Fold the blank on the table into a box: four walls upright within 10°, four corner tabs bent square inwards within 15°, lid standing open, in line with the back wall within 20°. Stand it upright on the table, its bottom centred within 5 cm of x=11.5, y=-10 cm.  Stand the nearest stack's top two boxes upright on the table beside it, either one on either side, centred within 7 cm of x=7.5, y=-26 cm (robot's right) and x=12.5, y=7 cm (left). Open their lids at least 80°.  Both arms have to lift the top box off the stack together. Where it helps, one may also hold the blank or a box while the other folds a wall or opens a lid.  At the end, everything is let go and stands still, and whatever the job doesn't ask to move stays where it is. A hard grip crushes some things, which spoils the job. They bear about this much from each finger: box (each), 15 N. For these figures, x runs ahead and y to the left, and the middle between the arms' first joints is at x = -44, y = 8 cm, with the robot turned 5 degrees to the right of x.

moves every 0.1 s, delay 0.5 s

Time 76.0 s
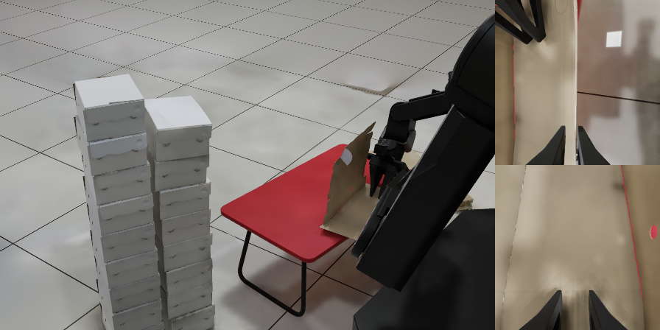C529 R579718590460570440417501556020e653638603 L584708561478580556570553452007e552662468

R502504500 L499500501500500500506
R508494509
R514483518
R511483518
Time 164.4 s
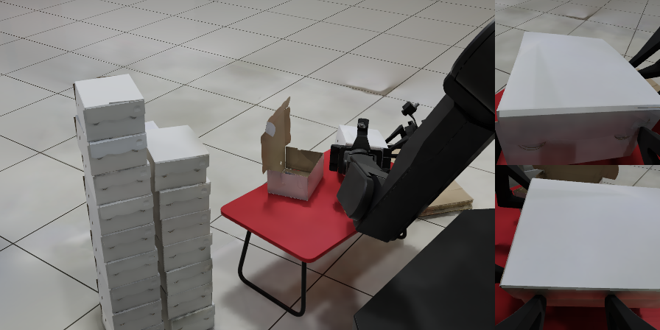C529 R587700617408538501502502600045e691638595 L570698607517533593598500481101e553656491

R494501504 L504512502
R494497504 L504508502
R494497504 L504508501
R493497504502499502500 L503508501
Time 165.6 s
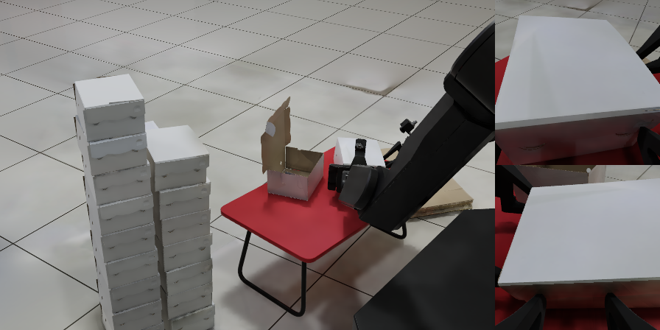C529 R586711616407537501502502600045e685642594 L570711607517534593598500482101e556654497

R495496500 L504502499
R495496500 L504503499
R495496500 L504503499
R495496500 L504503499
R495496500 L504503499
R495496500 L504503499
R495496500 L504503499
R500496500 L500503498
R505496500 L496503498
R510497500 L492503497
R514496500 L488503496
R511495502 L487503496
R507495502 L484504497498498502500
R509493503 L482499485498498502500
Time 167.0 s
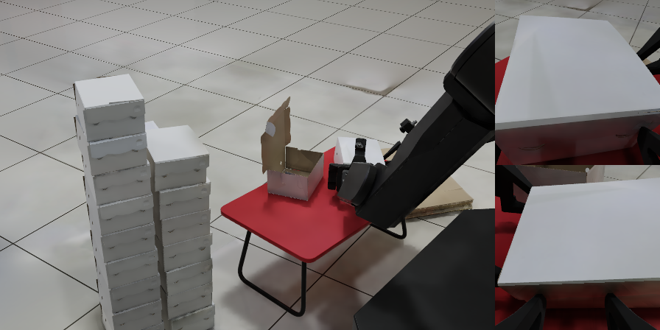C529 R586711617407537501502502600045e685642594 L570711608517534592598500482101e555653498

R512491504 L482493472
R515490503 L487483469496504502500
R516490507 L488482474491507504500
R514491509 L486477491496504504500
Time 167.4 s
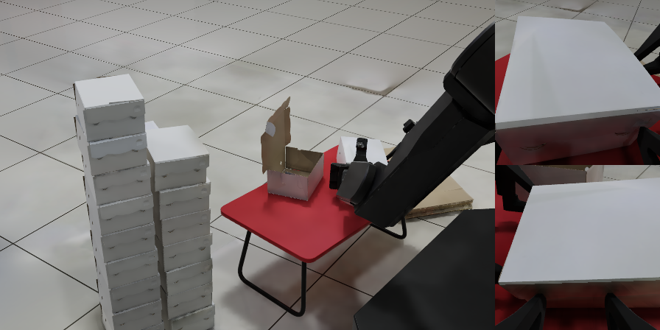C529 R588711617407537501502502600045e687642594 L572710607521534592598499478101e554653497

R514492508 L484475499498504504500
R514492507 L482482499494505505500
R512491506 L479484499494505505500
R510492507 L477490500497502504500
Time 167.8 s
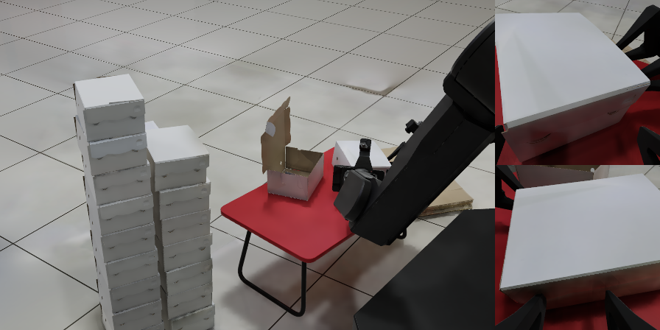C529 R590710615407537500501502600045e688641593 L574708598525542587596498473100e551656488

R511493507502500499506 L476495500497501504500
R512494508502500499506 L475499498495500504500
R512493508 L474497500496500504500
R512493508 L475495502497500504500
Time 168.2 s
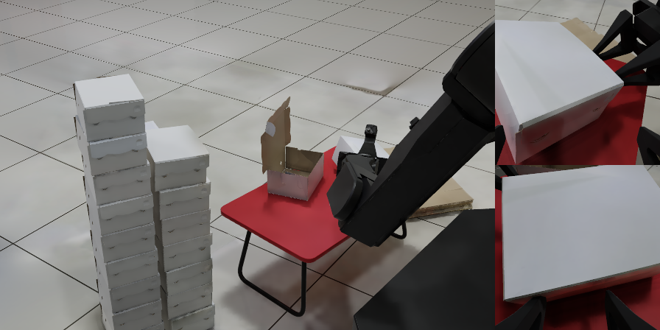C529 R592709615407537500501502600045e690640594 L577701597533548582593498464100e547654486

R513493508 L475495503496501504500
R514494508 L475495504496501504500
R513495508 L474498503497498504500
R512497508 L475502502498496503500
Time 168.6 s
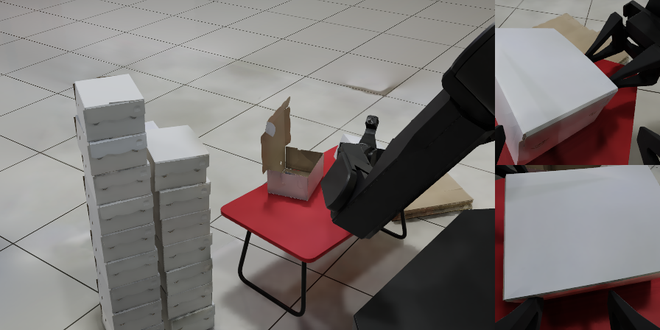C529 R593708615407536500500502600049e691639594 L577697598538552576590498456100e543651489

R511497508 L479505500498496502500
R510497508 L479505500499496501500
R510497508 L480505500499496501500
R510497508 L479505500498496502500
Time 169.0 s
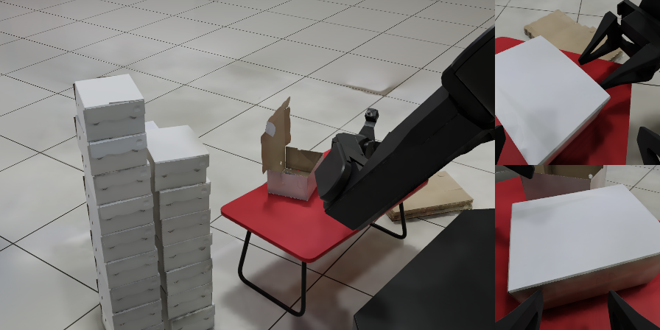C529 R593707615407536500500501600049e692639594 L577693599542556572587499451100e541648491

R508498506 L481504500498496501500
R504499503 L485501501
L489502499
L491502498
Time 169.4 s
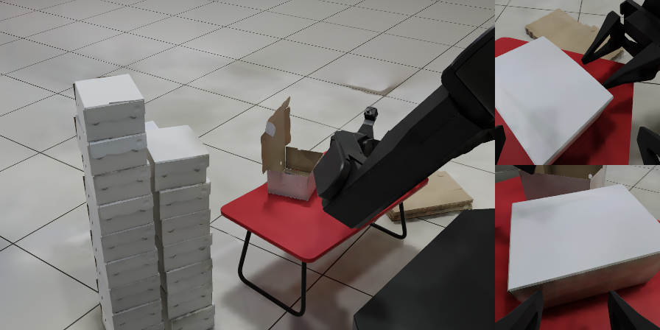C529 R594706616407536500500501600049e693638594 L576693599541556572587499451100e540647492

L493501499
L496500500
hold
hold
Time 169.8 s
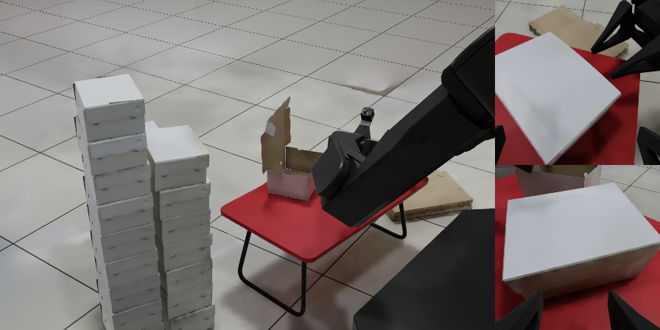C529 R596706617407537501501500600049e694637594 L574694599540557572588499452100e540647492

hold
hold
R498503498500494500500 L506505498498495501500
R497505497500488500500 L511509497497491502500
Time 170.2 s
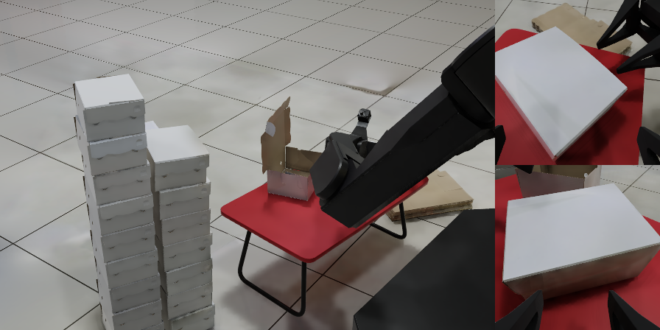C529 R596706618407537501501500600049e694637595 L572695599539558572588499453100e540647491

R497508505501490498500 L522505496499494500500
R494506509501493499500 L527507495499498498500
R495508502501492499500 L519504499
R495510501501492498500 L517502502501501499500
R492508500500493499500 L517502503501500499500
R491505500499496500500 L518502502
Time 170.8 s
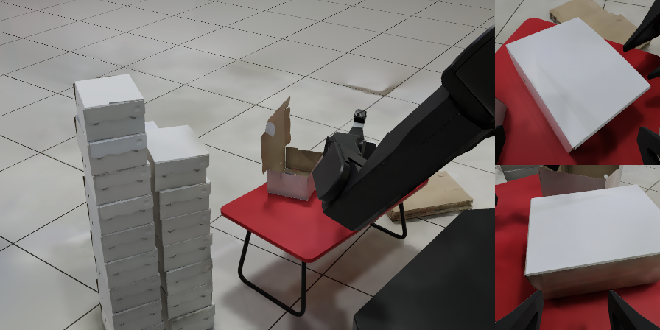C529 R596706615407536490489501599049e692636596 L569697599528562573593501463100e541648490

R493504500 L519504500
R495504499 L517505500
R494504498 L515507500
R494503498 L515506500
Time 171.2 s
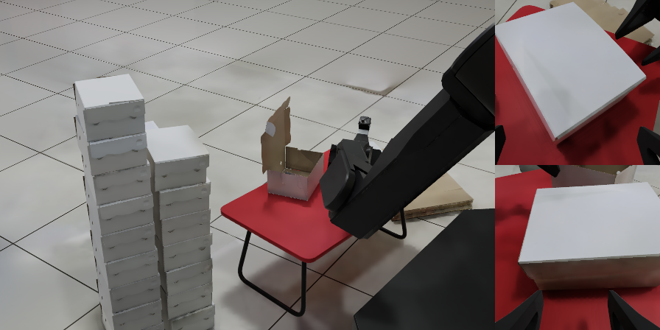C529 R596707616409537480479500598049e687635600 L570700597526563573594500466100e543651488

R494503498 L516503500
R495501499 L517501501
R497501500 L517500502
L517500501
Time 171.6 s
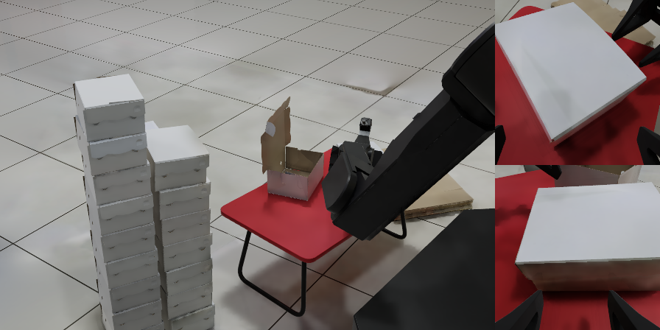C529 R596708616410537477476500597049e684635601 L571701597525562574595501467100e544652488

L517500501
L514500501
L508500501
L503499501
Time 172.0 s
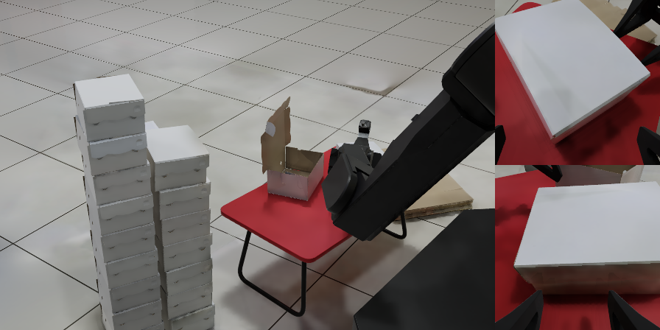C529 R594709616410537477475500597049e683635601 L570702597525562574595500468100e544652488

hold
hold
L503493501
L505486501
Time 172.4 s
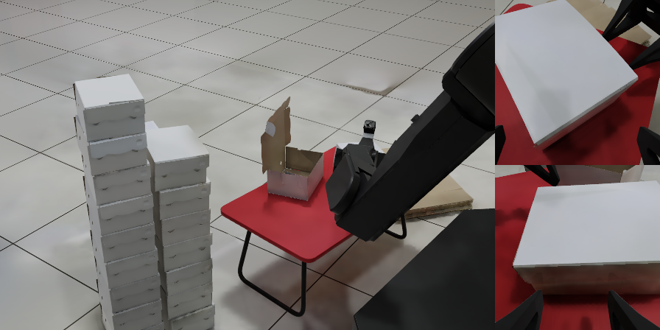C529 R594709616410537477475501597049e683635601 L574702597527562574594499467100e545652488

L509488503
L510493503
L508500501
L505504500
L502506500
